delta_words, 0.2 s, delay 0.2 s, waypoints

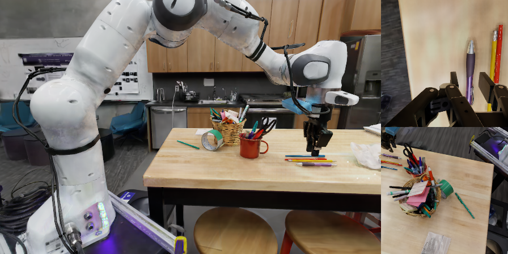R 412 258 616, 0 100 2, 11 -2 99, 34. Camera 323, 0 26 96, 100 1 0

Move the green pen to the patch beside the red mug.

R left 90 up 50 near 30 tipnear 1 cw 5 close 1
